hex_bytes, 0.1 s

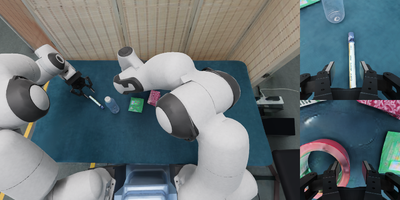R -117 852 440, 1 100 -2, 0 -2 -100, 38. L -396 826 381, 45 81 -37, -65 1 -76, 40. Camera 903, -2 93 37, 100 2 0

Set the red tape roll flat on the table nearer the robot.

8008008008008008008C3800800800800800800867
